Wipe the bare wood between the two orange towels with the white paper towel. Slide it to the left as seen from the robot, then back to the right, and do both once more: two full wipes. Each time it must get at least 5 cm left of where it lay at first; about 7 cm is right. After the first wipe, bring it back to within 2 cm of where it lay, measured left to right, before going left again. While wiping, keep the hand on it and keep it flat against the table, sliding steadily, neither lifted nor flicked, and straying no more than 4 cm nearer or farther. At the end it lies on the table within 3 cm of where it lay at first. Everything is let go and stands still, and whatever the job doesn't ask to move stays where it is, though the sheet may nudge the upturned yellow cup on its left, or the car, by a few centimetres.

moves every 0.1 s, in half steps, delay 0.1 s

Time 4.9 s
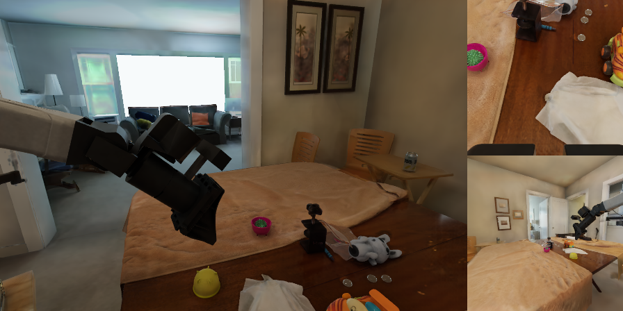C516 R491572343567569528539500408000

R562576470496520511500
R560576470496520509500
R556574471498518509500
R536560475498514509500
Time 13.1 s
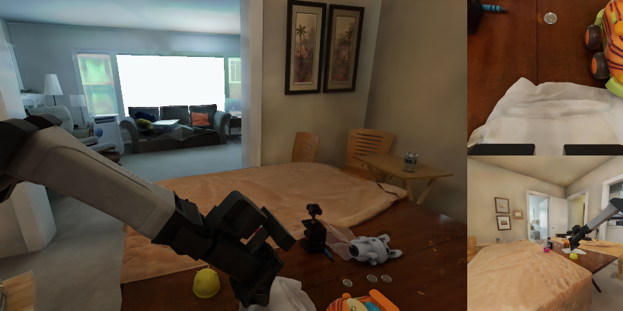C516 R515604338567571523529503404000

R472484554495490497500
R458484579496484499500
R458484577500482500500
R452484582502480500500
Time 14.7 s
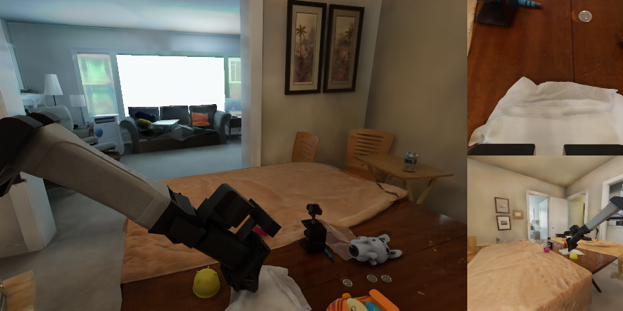C516 R511604346566571526535502406000

R536498430494520501500
R530498433494518501500
R528472452495514495500
R528446466498512490500
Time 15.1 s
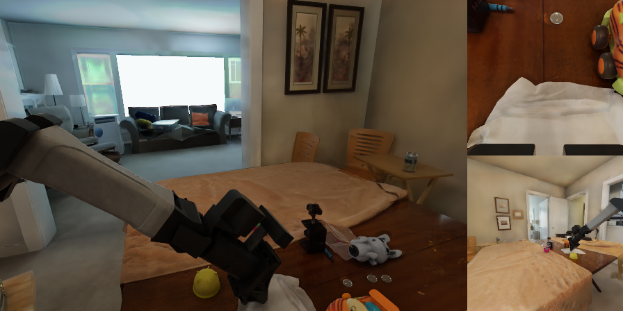C516 R514604339567571523530503405000

R534416473499510484500
R541388478501510475500
R541390482501510475500
R540390486501508475500
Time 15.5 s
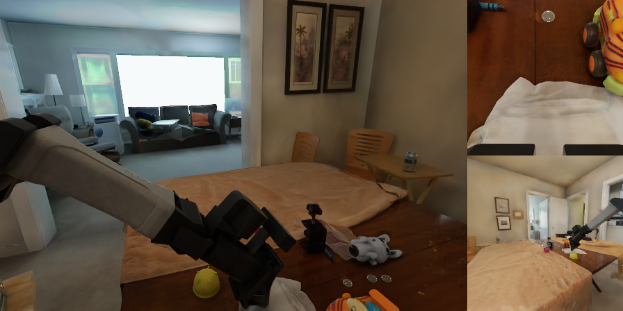C516 R514603337567571522528503404000

R539390489501508475500
R539392491503506475500
R539392493503506475500
R539392493503506475500
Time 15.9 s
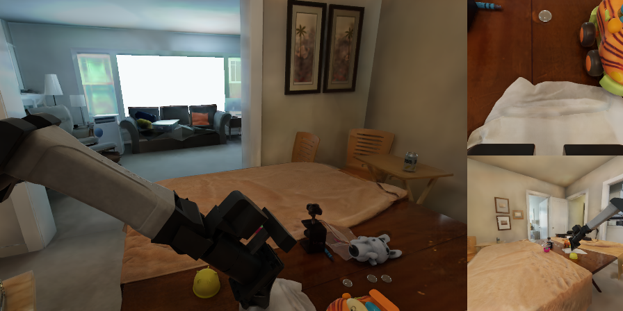C516 R515603337567572521527502404000

R536396495504506477500
R526412499504502479500
R514444501504500487500
R502482502
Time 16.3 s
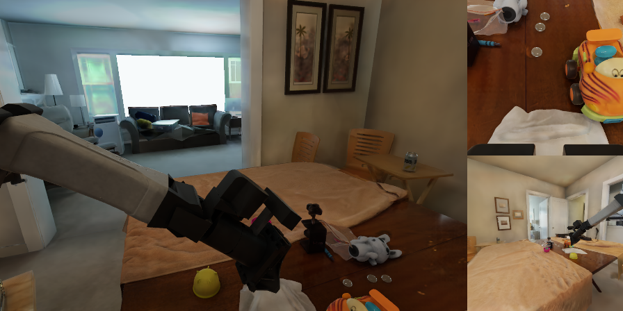C516 R519591336574564520525501403000

R498508502
R496516503
R496516501
R496514501
R496514503
R496514501
R496514501
R496514501
R498514500
R498514500
R479486496497500507540
R462458491496500509540
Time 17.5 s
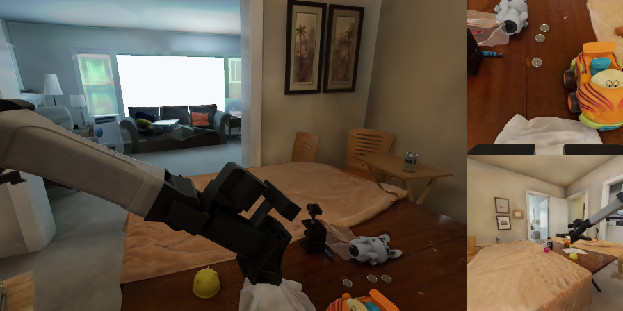C516 R520588336575563520525501403004

R442440486498500509540
R441406489500498498540
R439396489501498494526
R428420487500498498514
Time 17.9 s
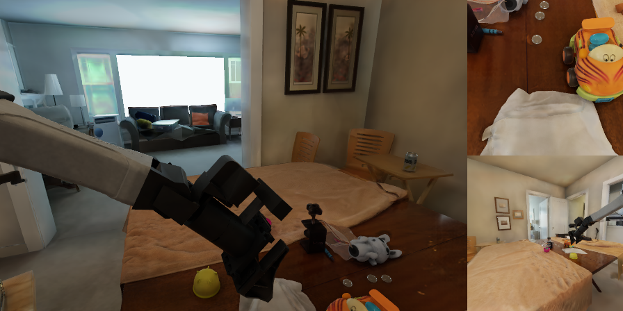C516 R511585333569570518525501403067

R420450485498498502500
R416472485497498507500
R439478491
R450476493
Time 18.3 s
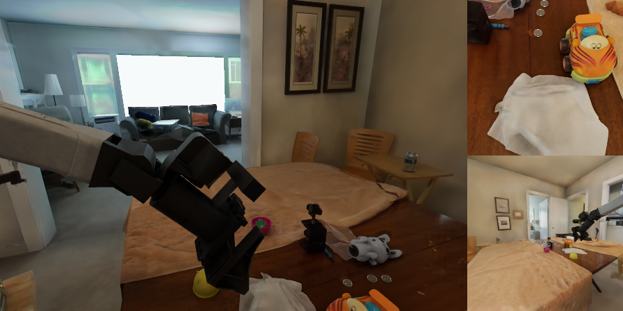C516 R500578330567572518525500403074

R452478495500498500500
R450482493
R457480496
R461482497
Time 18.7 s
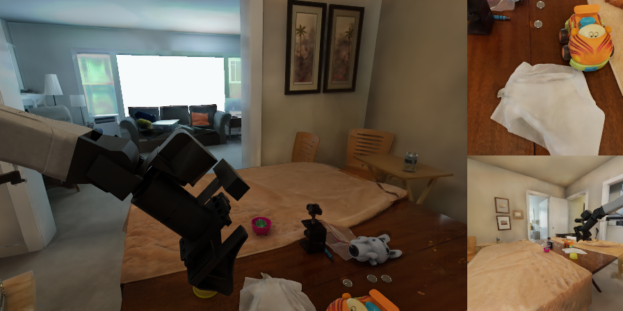C516 R494576329567572517525500403074

R465484496
R467486498
R467486498498498500500
R467486498
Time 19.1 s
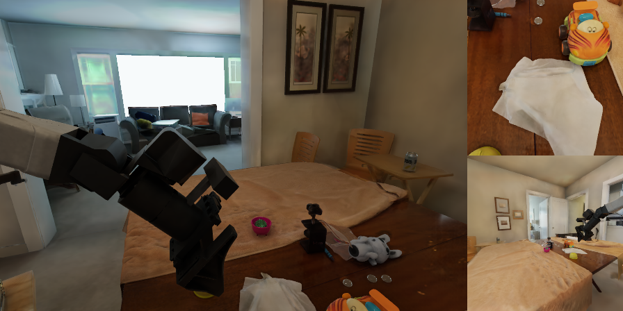C516 R491576328567572518525500403074

R469486500
R476486501
R480488504
R482490503
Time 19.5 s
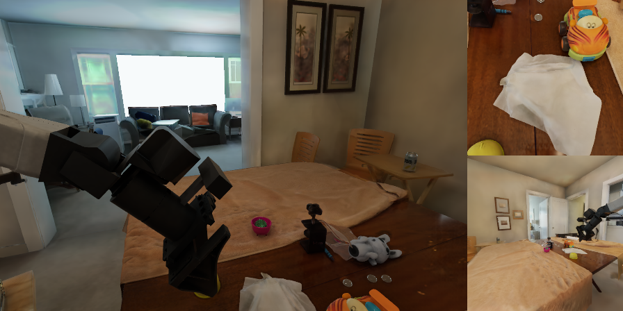C516 R489575327567573517525500403074

R482490503
R482490503
R489488504
R493492505
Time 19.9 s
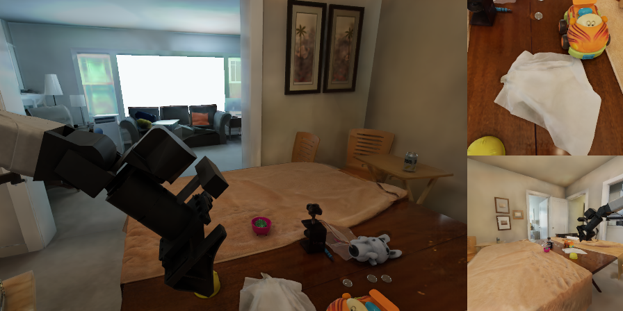C516 R487574327567572518525500403074

R497500505
R496504501
R498504498
hold
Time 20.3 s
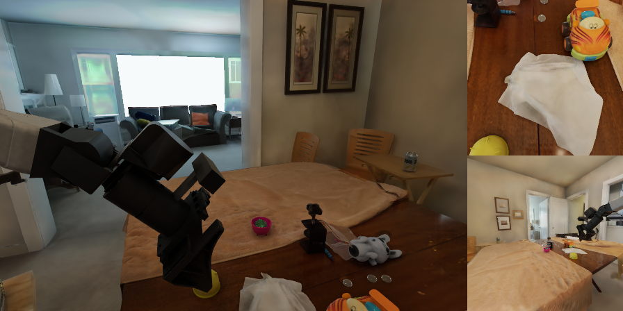C516 R487574328567572518526500403074

hold
hold
hold
hold
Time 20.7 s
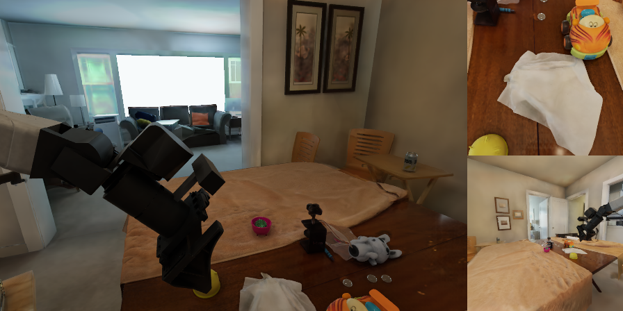C516 R487574328567572518526500403074

hold
hold
hold
hold
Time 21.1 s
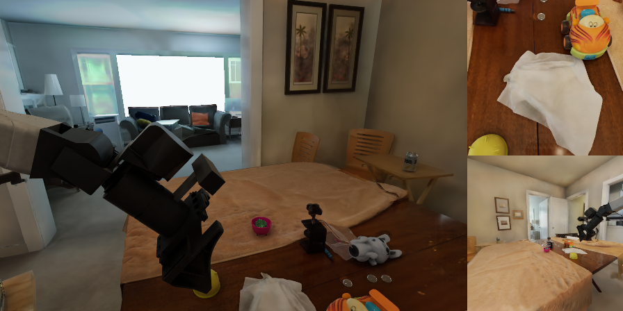C516 R487574328567572518526500403074

hold
hold
hold
hold
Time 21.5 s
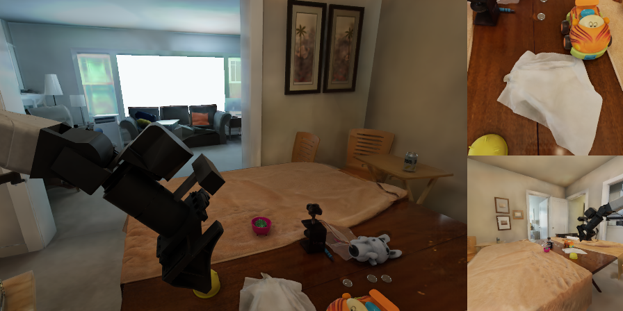C516 R487574328567572518526500403074

done
